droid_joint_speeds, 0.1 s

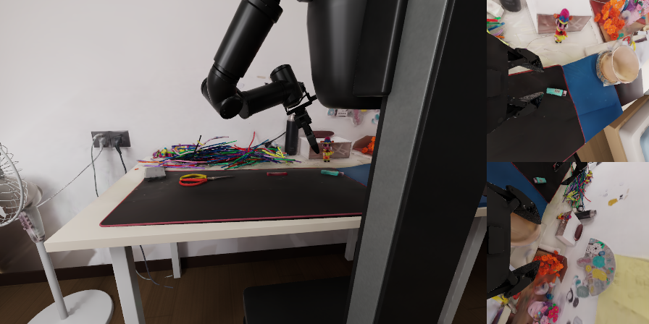R joints 32 -9 -59 -140 -1 42 77, 274 -446 238, 75 29 -59, 39 -92 4, 92. L joints -24 30 -58 -123 -33 47 -80, 284 -33 91, -12 -46 -88, -93 36 -5, 55. Camera -512 370 291, 95 -12 -29, -13 -99 0

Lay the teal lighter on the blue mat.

[0.00, 0.00, 0.00, 0.00, 0.00, 0.00, 0.00, 0.00, 0.21, -0.13, 0.16, 0.49, 0.71, -1.03, 0.14, 0.37]
